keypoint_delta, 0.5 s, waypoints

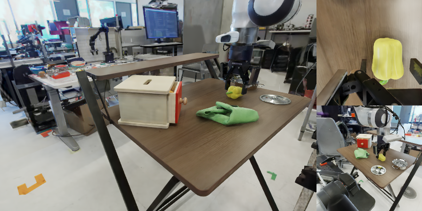R 286 218 637, 0 100 0, 53 0 -85, 68. Camera 248, -1 39 92, 100 4 0

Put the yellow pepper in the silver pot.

R500499501521500465478500534
